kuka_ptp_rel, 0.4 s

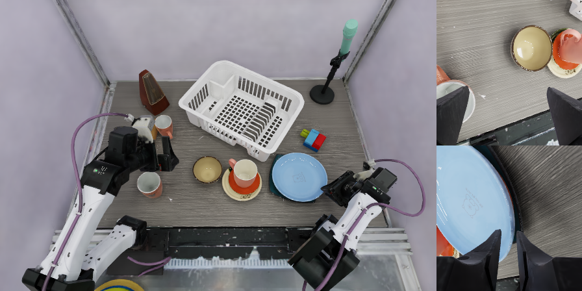R joints -48 45 27 -49 -29 6, 156 -347 82, 58 8 -81, -58 -65 -48, 20. L joints -17 47 54 -49 8 -16, 210 203 227, 65 -36 -67, -20 -93 31, 89. Camera -168 14 966, 50 2 -87, 0 -100 -2

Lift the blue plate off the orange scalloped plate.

R: PTP_REL {A1 3.83, A2 0.03, A3 -3.10, A4 2.47, A5 0.80, A6 2.02}
R: GRIP(20.3)
